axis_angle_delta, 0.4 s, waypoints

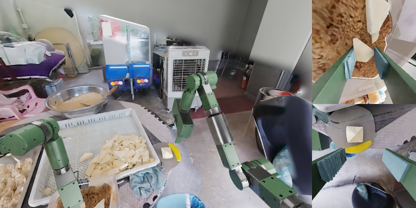R 653 -95 118, 19 9 -98, 97 12 20, 70. L 356 238 58, -27 -15 -95, -71 -64 30, 33. Base. Camera 133 -2 582, 86 1 -51, 2 -100 2

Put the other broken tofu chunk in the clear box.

right position: 0.0 0.0 0.0; rotation: -0.67 0.60 -0.44 0.4; gripper: 6.9
left position: -0.1 0.0 -0.2
base: 0.0 0.0 0.0
